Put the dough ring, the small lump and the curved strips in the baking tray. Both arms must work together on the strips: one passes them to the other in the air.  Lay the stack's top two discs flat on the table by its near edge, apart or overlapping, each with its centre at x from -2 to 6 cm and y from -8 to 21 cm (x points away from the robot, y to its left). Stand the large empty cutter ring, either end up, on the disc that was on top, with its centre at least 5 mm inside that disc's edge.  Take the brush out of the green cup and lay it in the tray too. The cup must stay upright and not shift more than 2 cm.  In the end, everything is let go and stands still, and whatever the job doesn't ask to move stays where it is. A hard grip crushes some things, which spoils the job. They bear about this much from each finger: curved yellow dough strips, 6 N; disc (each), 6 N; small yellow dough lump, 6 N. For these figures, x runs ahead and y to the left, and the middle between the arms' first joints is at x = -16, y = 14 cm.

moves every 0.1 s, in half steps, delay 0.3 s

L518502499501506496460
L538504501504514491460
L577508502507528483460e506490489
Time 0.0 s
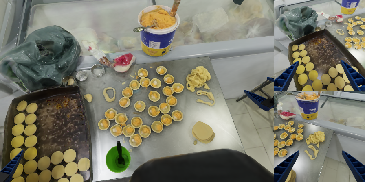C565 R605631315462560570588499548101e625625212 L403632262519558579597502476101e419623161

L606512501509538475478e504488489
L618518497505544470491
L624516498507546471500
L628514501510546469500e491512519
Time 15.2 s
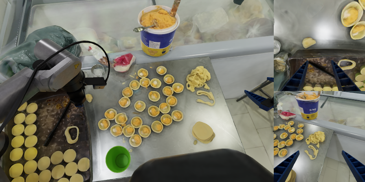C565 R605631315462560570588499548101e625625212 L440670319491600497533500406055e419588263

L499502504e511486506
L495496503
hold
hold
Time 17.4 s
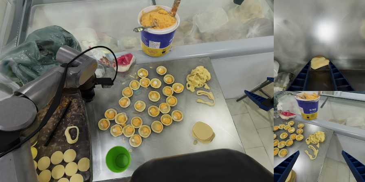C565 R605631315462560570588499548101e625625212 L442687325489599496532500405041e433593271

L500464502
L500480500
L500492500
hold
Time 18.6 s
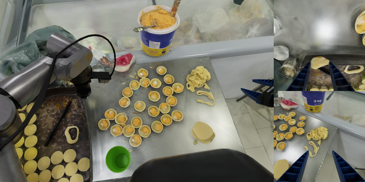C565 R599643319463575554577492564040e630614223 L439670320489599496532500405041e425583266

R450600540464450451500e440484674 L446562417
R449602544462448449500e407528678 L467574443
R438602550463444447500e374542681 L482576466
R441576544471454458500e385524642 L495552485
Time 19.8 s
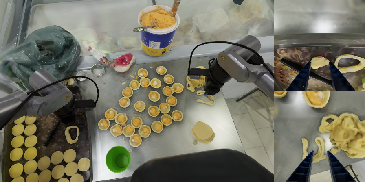C565 R581680331500600500523500597031e610605274 L425687299488599496532500405041e408584254

hold
R500512500 L500500500500500500514
R500524500 L500498500500500500511
R500536500 L500498500500500500505
R502544500e497496504 L500496500
R502532498e499486506 L500480500
R508514501 L500466500
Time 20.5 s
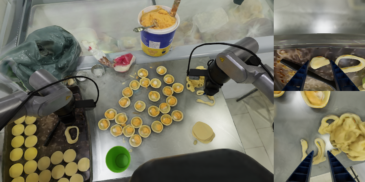C565 R581684331500600500523500597031e609606274 L425687299488599496532500405052e408584253

R503502505502498498488 L500464502
R502500502502498500488 L500466500
R500500500500500500493e503478505 L502480500
Re503474507 L502494500
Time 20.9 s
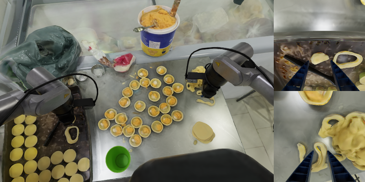C565 R581688331500600500523500597029e608605275 L425682299488599496532500405052e408582253

R506494501
R504490501
R500472500500500500507
R500456502
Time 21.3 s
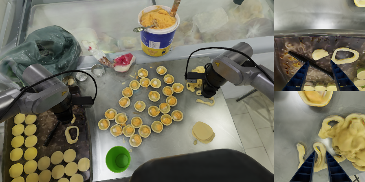C565 R581688331500600500523500597022e609602275 L425679299488599496532500405052e407581252

R499456506e508458501
R499464504e506458501
R503478505
R501490504
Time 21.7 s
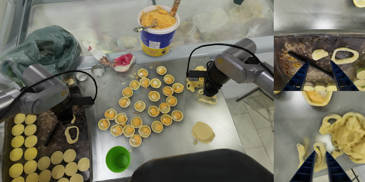C565 R581682331500600499522501597022e609599275 L425679299488599496532500405052e407581252

hold
hold
R485492495502500511500 L508486501502500490500
R467484492504498521500 L516472501506502479500
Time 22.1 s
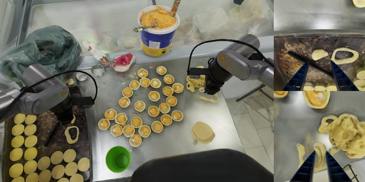C565 R581679331500600500522500598022e610595275 L425679299488599496532500405052e407580251

R438470483507494538500 L542452505511502459500
R413458476509492550500 L566442506512502445500
R402450470510492557500 L586446509515502438532
R396450469509490561500 L600458510516502434532
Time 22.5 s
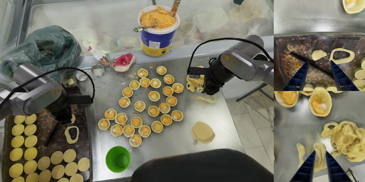C565 R573676330484599503520501598022e614594272 L430674299505600500529498404052e403579246

R396450467507490562500 L606466507514504431519
R396452467505492562500 L608470507514502431500
R396456467503490563500 L606472509514502433500e487572481
R393458464501486565500 L606472507514502433500e494590489
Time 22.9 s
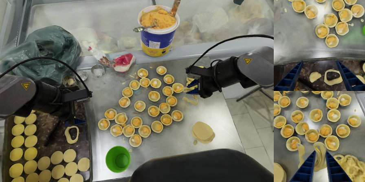C565 R550664324442581506511500599022e621595264 L452664301552585509523496403083e398582238

R392460466496484566500 L611472506512502431500
R390460468494484566500e449620501 L609474505512502431500
R392462470495484564500e433622502 L604474507512504435500
R395458473495484562500 L599474505511504437500
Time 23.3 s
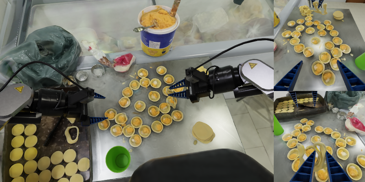C565 R527654317411546499499500600022e619608261 L475656302586548515518497402083e397598236

R424470482496490546500 L572480507508502453500e550602507
R447480489497494530500 L548490505504500468500e542574503
R476490496498498514500 L521494506502500486500
R490496498 L506498501
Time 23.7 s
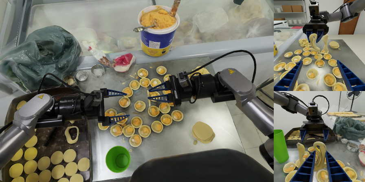C565 R507646311401506487487500599022e608627262 L495651303599507514514499401083e403617237

hold
hold
hold
hold
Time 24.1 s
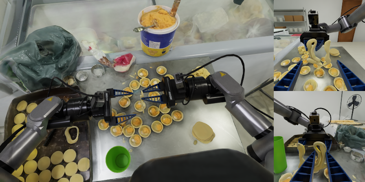C565 R504645310401500486486500599022e603631262 L497650304599501514514499401083e408624238

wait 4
L512500502
L524500504
L542498503
L552500503
L541498499
L527498499
L512500500
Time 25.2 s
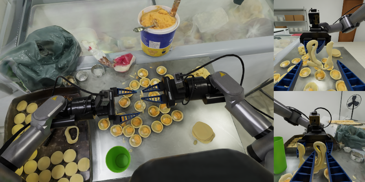C565 R504645310401500486486500599022e603631263 L504650305599501514514499401083e409625240

L507500497
L502500498
L502500498
L502500498
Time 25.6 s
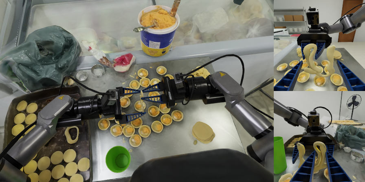C565 R504645310401500486486500599022e603631263 L507650305599501514514499401083e410626241

L502500498
hold
hold
L502500498502500498475
L502500498502500498475
L500500500500498500486
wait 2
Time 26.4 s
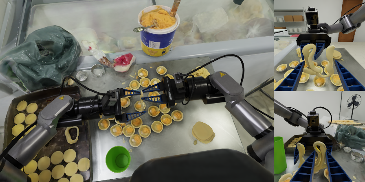C565 R504645310401500486486500599022e603631263 L507650305599500514514500401061e411626241

hold
hold
hold
hold
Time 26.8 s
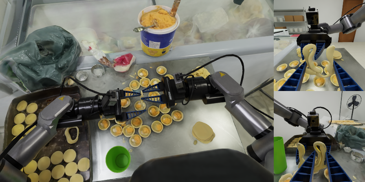C565 R504645310401500486486500599022e603631263 L507650305599500514514500401061e410626241

hold
R502500502500500500514 L500500500500500500495
R502500502500500500513 L500500500500500500507
R506500501500500500508
R510500500
R537506498499502494500 L488500498
R563512499496504487500 L478500496
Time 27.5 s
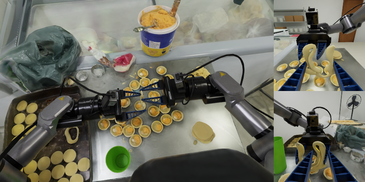C565 R504645310401500486486500599035e604630262 L507650305599500514514500401061e410626240

R586526485492512464500 L448502497499500506500
R599540469489518445500 L423506498496498511500
R608550452486522428540 L398514504493496527500
R610556444484524420540 L386520502491496541500
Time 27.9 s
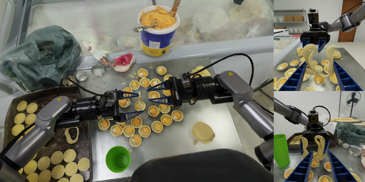C565 R515647310401512491491504600035e613622258 L502650304599502513513500401061e407623239

R609556438485522416535e551332462 L379522505491496549500
R606556440486522418516e520360477 L379524505489496553500e468424484
R563528465494512452506 L430512504494498531500e486462489
R563526465492512452500 L430508506496498532500
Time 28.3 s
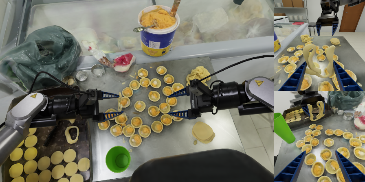C565 R537658301422562503516515598079e629597250 L479655304595529516517497402061e400611235

R593544456486524430500 L400522502490496545500
R603544447486524420500 L374520510488494555500
R602542451488524419500 L375522508488494555500
R567528465492514444500 L377520508490496553500e502468511
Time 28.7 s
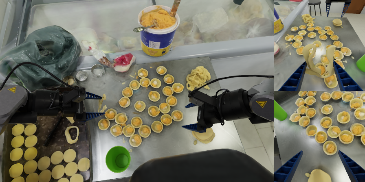C565 R554666292455589504535513593084e630584249 L460659305581556515521496402061e396599234

R534518478494506466500 L377522506489496553500e507480516
R518510491497504483500 L381522509489494553500
R501502496 L382524509489494553500
Re500480502 L381528507489496553500
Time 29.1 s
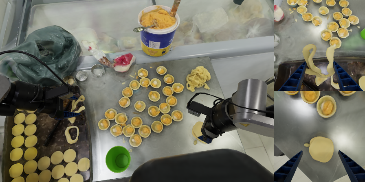C565 R570673284499600501551500586084e627588255 L434664305552585510526496403061e396590236

Re497478504 L383528507489496553500
L408546506490496543500
L430562504492498531500
L461570501495498517500
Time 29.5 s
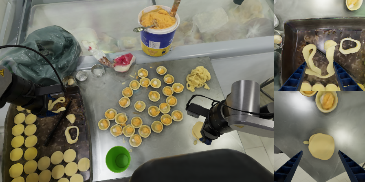C565 R570673284500600500550500587084e626589257 L408670306515599504530499405061e399589241

L484572499497498508500
L498550498498498502509
Re498480502 L498526498
Re498480502 L498508502
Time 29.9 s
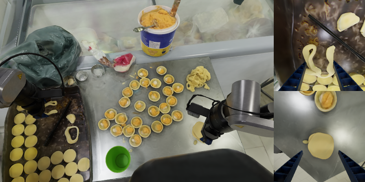C565 R571673284500600500550500586084e626588258 L399681307500600501531501405061e402592246

L500504500
hold
hold
hold
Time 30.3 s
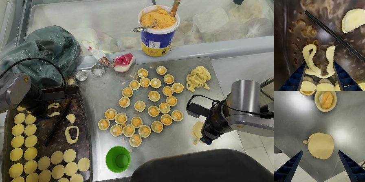C565 R570673284500600500550500586084e626586258 L398686307500600500532500405061e403595247

hold
hold
hold
hold
